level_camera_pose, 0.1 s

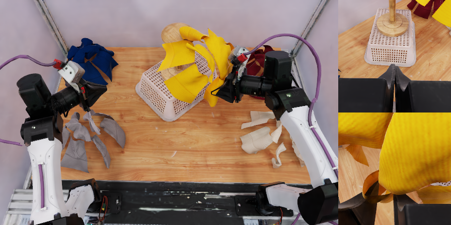R 138 649 468, -86 30 42, 46 9 88, 21. L -216 617 453, 71 14 69, 70 0 -72, 0. Camera 951, -2 86 51, 100 2 0
R535662367414530542546509588021 L446654363571514569570500428000

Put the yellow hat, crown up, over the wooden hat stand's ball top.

R531658376416530546550506587000
